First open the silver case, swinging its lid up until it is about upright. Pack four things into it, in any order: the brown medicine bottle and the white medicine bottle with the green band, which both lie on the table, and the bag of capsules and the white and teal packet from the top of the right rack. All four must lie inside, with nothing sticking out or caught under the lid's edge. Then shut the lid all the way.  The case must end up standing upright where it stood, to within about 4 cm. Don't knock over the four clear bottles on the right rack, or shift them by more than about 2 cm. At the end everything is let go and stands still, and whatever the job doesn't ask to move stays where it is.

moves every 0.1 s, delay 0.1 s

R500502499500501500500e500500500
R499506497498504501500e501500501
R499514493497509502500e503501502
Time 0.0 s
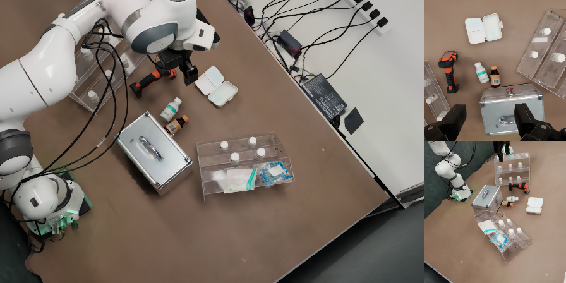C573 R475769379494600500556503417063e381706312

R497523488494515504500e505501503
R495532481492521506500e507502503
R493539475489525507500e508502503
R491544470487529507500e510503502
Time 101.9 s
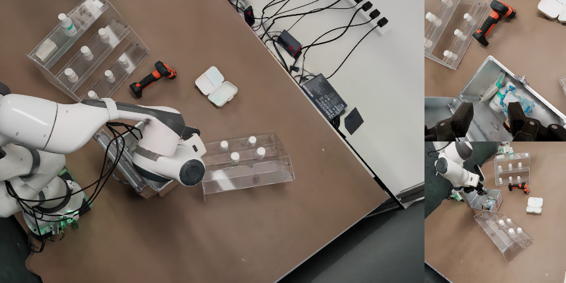C573 R455817338465582546590543493046e373705314

hold
hold
hold
R495489497494507502460
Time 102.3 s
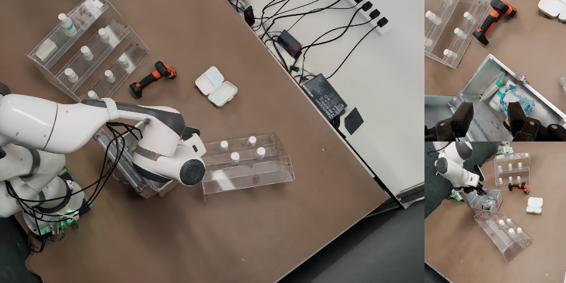C573 R455817338464582545590543493046e372705314

R490478495489515504460
R486468491484522505460
R484463489480525504464
R482461488478526503471
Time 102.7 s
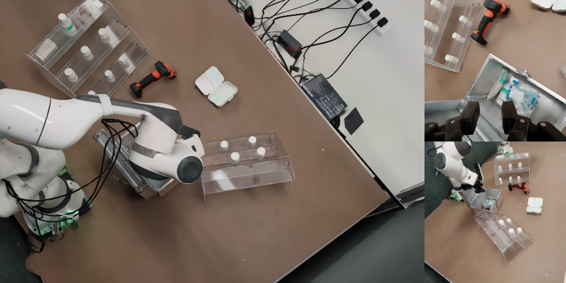C573 R453811337465583543585548477026e368706318

R481462489477527503478
R481463488478527504485
R481464486478528504492
R477469480481525504500
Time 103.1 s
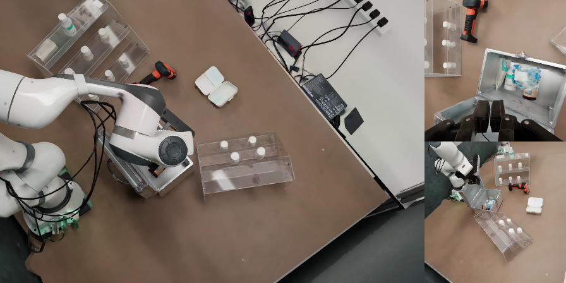C573 R448799334469589533572544446000e355709329

R473474475483522503500
R463484465488515501500
R456493458492510500500
R447502451496506499500
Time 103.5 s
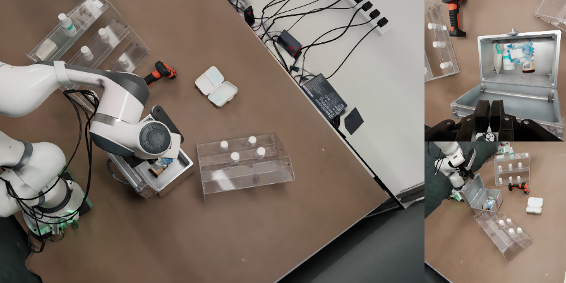C573 R440790327471592524558537427000e347714336

R442508449498503498500
R446514454
R451519462500499496500
R467528477500498496500
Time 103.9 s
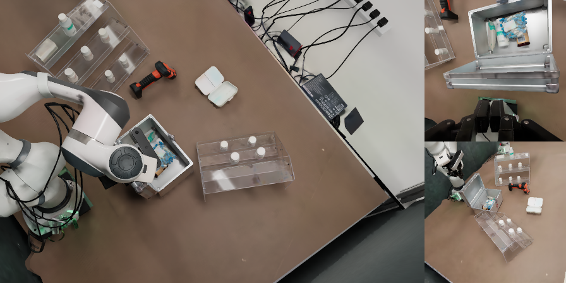C573 R426790312470593523552536423000e339718340

R480536489500497497500
R491541496499497497500
R497544498499497496500
R501545499499497496500
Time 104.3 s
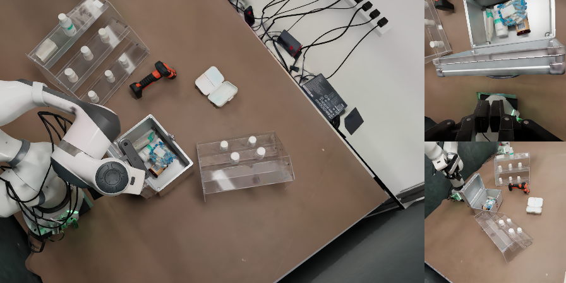C573 R419797308470592524552537423000e334721342

R502546500499497496500
R509538506500497496500
R514530510500498496500
R523518517501498496500
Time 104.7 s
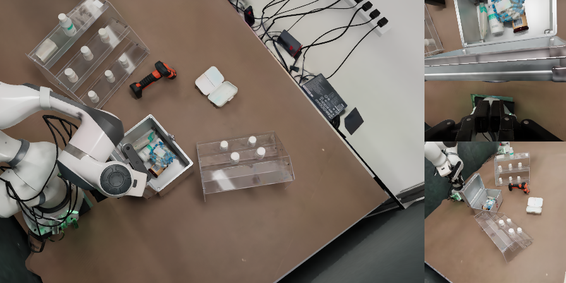C573 R418807308470593522552536423000e334721342

R530509522501498496500
R537502528501499497500
R543496533
R547496536500500497500
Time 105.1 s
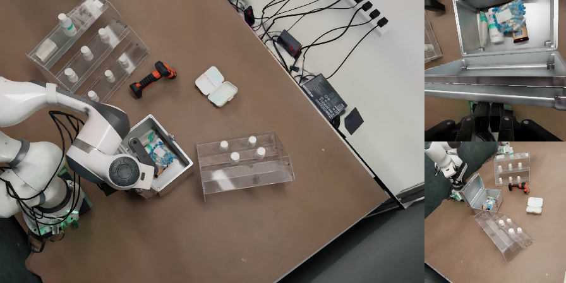C573 R424809313471593521554535424000e337720341

R551499540500500496500
R553505541500501496500
R552510542500501495500
R551516541499501495500
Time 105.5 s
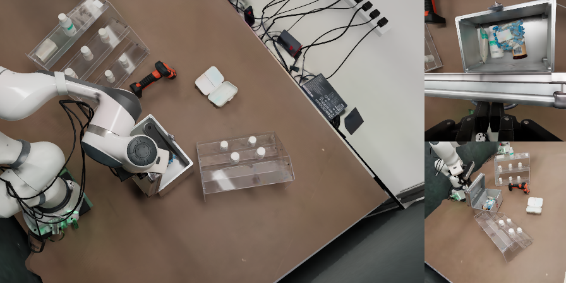C573 R435807322472594518556532423000e342716339

R549521540499501495500
R546527538499501495500
R544531536499501496500
R540536533499501496500
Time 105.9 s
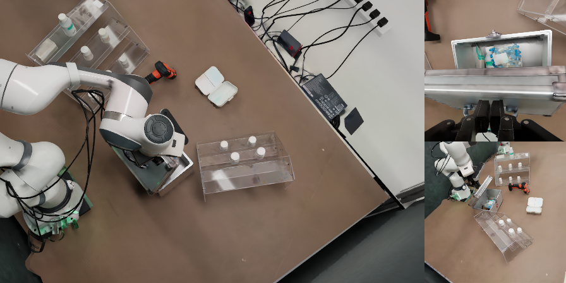C573 R447812332476596514557526422000e349713336

R537539530499501496500
R531537525500501496500
R525533520500501497500
R520529515500501497500
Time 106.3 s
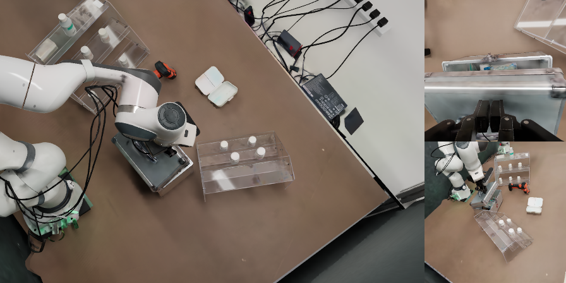C573 R455822340479597511558522421000e357711334

R517526511499501497500
R514522508
R511518505
R509516503
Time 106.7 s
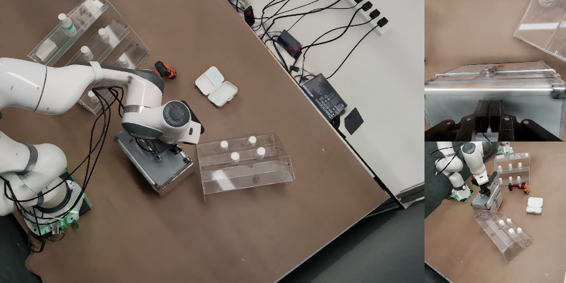C573 R458828343480597511558521421000e363710331

R508514502
R508514502
R507514502
R506512501
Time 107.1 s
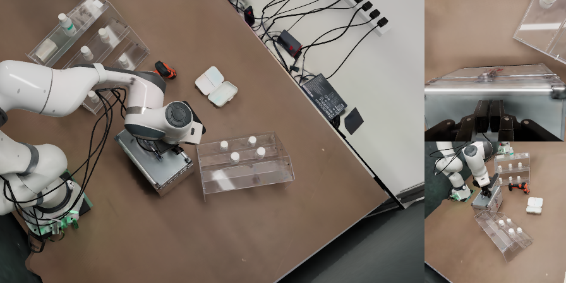C573 R459831344480597511558521421000e366709330

R506509500
R505507500
R505506499
R504506499
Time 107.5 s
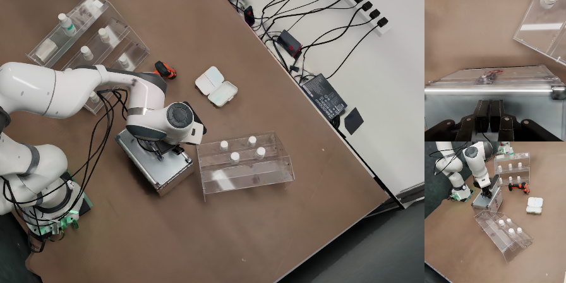C573 R460832344480597511557521421000e367709329

R504506499
R504506499
R502506499
R501506499
R500506499
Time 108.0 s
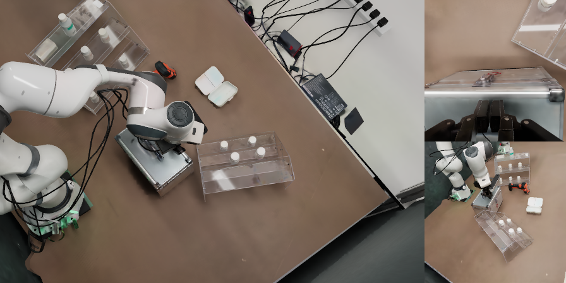C573 R461833344481598511558520421000e368709329

R504491502500500499540
R508476506500500500540
R511462510500500500540
R512450511500500500540
